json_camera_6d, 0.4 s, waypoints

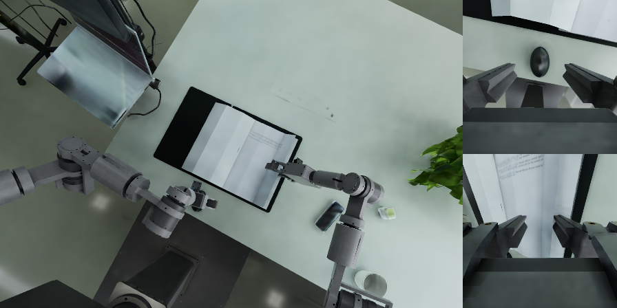R 158 58 1040, -45 -6 89, 78 46 43, 44. L -119 157 981, 0 18 98, 96 28 -5, 73. Camera 1084, 0 -18 -98
{"right": {"position": [0.158, 0.058, 1.040], "rotation": [0.431, -0.888, 0.161, 0.781, 0.456, 0.426], "gripper": 0.044}, "left": {"position": [-0.119, 0.157, 0.981], "rotation": [0.281, -0.943, 0.176, 0.960, 0.277, -0.050], "gripper": 0.073}}

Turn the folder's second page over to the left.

{"right": {"position": [0.163, 0.060, 1.039], "rotation": [0.431, -0.888, 0.161, 0.781, 0.457, 0.426], "gripper": 0.010}, "left": {"position": [-0.119, 0.157, 0.981], "rotation": [0.282, -0.943, 0.177, 0.959, 0.277, -0.051], "gripper": 0.074}}
